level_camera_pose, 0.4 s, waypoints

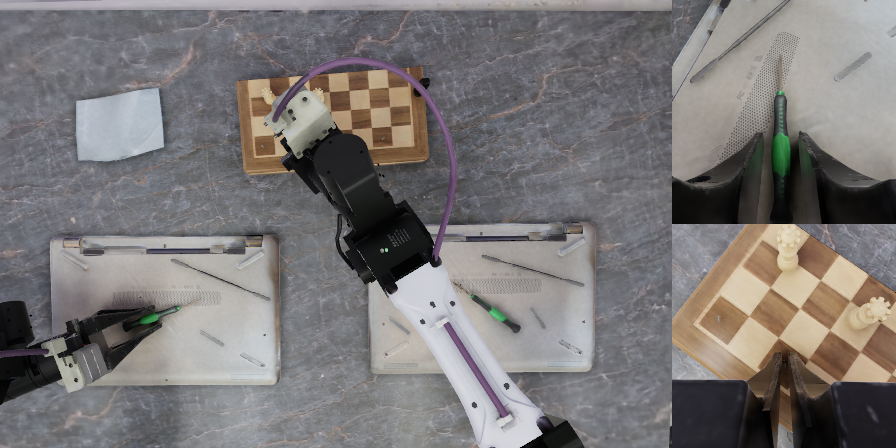R -45 671 97, -53 57 63, 77 0 64, 7. L -280 702 -167, 89 33 32, 34 0 -94, 25. Camera 739, 0 100 -3, 100 0 0
R489668274447557563577500564007 L430675208589533532534500406025

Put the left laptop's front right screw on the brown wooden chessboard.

R489667274447558562577501564007 L430670208589533533536497407026
